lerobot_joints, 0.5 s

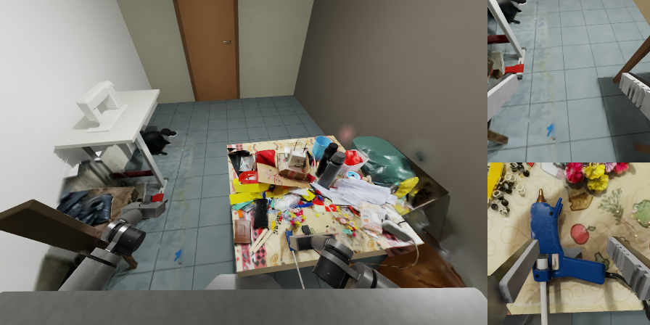R joints 98 -91 38 92 -12 -80 -132, 347 -254 64, 42 5 -91, 10 -99 -1, 52. L joints -81 -92 106 -99 23 43 -25, 517 428 97, 76 1 -65, 1 -100 0, 78. Torso joints 56. Base. Camera 85 -3 819, 69 0 -72, -1 -100 0
{"right_j1.pos": 98.1, "right_j2.pos": -90.6, "right_j3.pos": 37.6, "right_j4.pos": 92.0, "right_j5.pos": -11.8, "right_j6.pos": -80.2, "right_j7.pos": -132.4, "right_grip.pos": 67, "left_j1.pos": -80.6, "left_j2.pos": -91.6, "left_j3.pos": 106.3, "left_j4.pos": -98.5, "left_j5.pos": 22.9, "left_j6.pos": 42.9, "left_j7.pos": -24.6, "left_grip.pos": 99, "t1.pos": 56.0, "forward.pos": 0.0, "left.pos": 0.0, "turn_left.pos": 0.0}

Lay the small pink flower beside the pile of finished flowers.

{"right_j1.pos": 106.6, "right_j2.pos": -81.5, "right_j3.pos": 54.0, "right_j4.pos": 93.3, "right_j5.pos": 13.2, "right_j6.pos": -95.7, "right_j7.pos": -143.7, "right_grip.pos": 54, "left_j1.pos": -80.6, "left_j2.pos": -91.6, "left_j3.pos": 106.3, "left_j4.pos": -98.5, "left_j5.pos": 22.9, "left_j6.pos": 42.9, "left_j7.pos": -24.6, "left_grip.pos": 99, "t1.pos": 56.0, "forward.pos": -0.1, "left.pos": 0.0, "turn_left.pos": 0.0}
